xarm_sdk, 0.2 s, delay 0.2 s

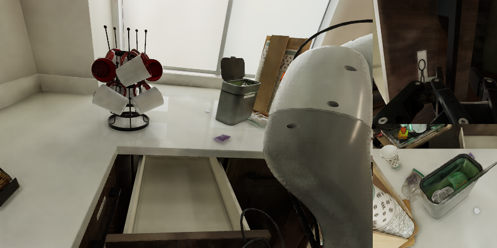R 285 444 -119, 63 -52 -57, -45 36 -82, 41. Camera 167 660 394, 61 -67 -43, -70 -71 11
arm.set_servo_cartesian([284.9, 444.4, -119.2, -125.0, -0.5, -129.3])
arm.set_gripper_position(390)

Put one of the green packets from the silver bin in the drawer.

arm.set_servo_cartesian([285.2, 443.1, -116.4, -124.7, -0.4, -129.3])
arm.set_gripper_position(383)
